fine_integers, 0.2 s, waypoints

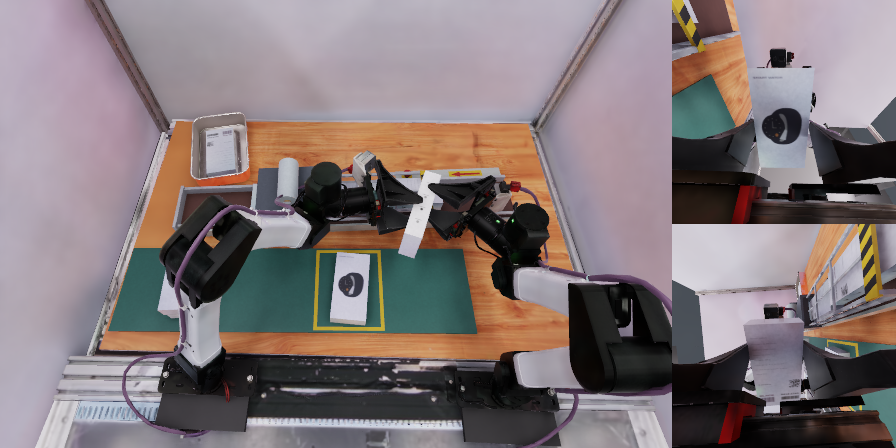R 339 -149 199, 74 67 -3, -5 1 -100, 79. L 309 -106 204, 18 -98 -3, 2 -2 100, 85. Camera -111 20 855, 50 4 -86, 5 -100 -2
33885,-14896,19875,-14835,6930,-6137,7908,30933,-10580,20357,15907,1594,1309,8468

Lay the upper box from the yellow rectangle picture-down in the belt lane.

34407,-15927,19425,-14952,7345,-6233,6650,31445,-10198,20107,15893,1759,1285,8580
